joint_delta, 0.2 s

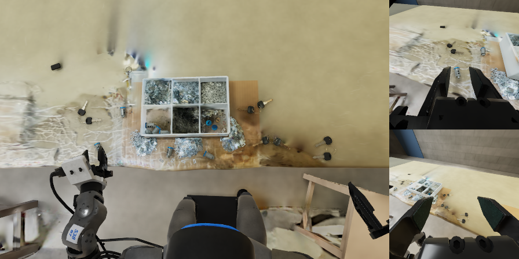R joints 38 -62 -109 -22 90 71 44, 166 -269 244, 88 40 -27, 41 -91 -1, 82. L joints 17 46 54 -44 -86 60 36, 235 311 52, 86 24 -45, 28 -96 2, 35. Camera 150 6 701, 21 6 -97, 1 -100 -6

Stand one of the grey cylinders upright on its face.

L479501462507510496537499
